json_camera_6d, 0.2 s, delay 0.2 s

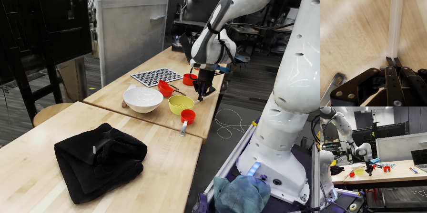R 212 -41 967, -9 84 53, 64 45 -62, 6. Camera 469, 8 -85 -53
{"arm": {"position": [0.212, -0.041, 0.967], "rotation": [0.761, -0.285, 0.583, 0.643, 0.454, -0.617], "gripper": 0.006}}

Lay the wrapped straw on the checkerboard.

{"arm": {"position": [0.212, -0.088, 0.938], "rotation": [0.761, -0.292, 0.580, 0.645, 0.445, -0.621], "gripper": 0.000}}
